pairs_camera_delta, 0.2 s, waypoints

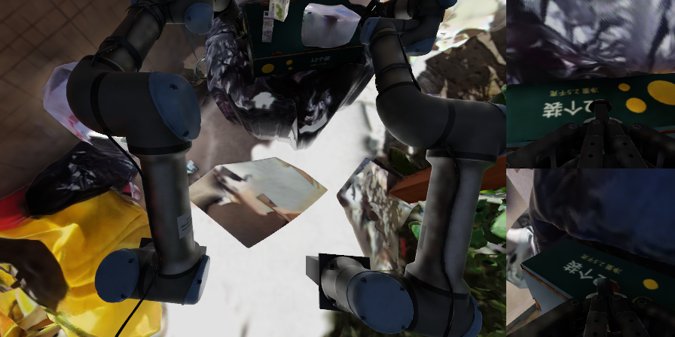R 428 -596 875, -45 -29 85, 11 92 37, 1. L -37 -527 843, 38 8 92, -15 -98 15, 0. Camera 1200, -5 -31 -95

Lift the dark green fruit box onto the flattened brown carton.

R: position x=-7 y=+2 z=-51 rotation rx=+0.4 ry=+3.0 rz=-1.0 grip=+1 | L: position x=-2 y=+10 z=-27 rotation rx=+0.7 ry=+3.2 rz=-1.1
